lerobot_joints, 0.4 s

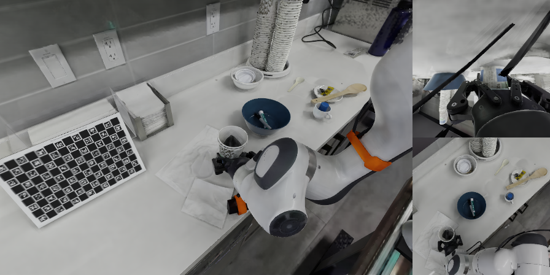R joints 32 26 11 -125 -96 122 146, 546 277 25, 78 -38 -50, 43 90 0, 68. Camera 268 600 567, 52 -42 -74, -63 -78 0
{"j1.pos": 32.5, "j2.pos": 26.3, "j3.pos": 10.5, "j4.pos": -125.3, "j5.pos": -95.7, "j6.pos": 122.2, "j7.pos": 146.4, "grip.pos": 78}

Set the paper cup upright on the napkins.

{"j1.pos": 32.4, "j2.pos": 25.0, "j3.pos": 10.6, "j4.pos": -126.0, "j5.pos": -94.9, "j6.pos": 122.2, "j7.pos": 145.6, "grip.pos": 78}
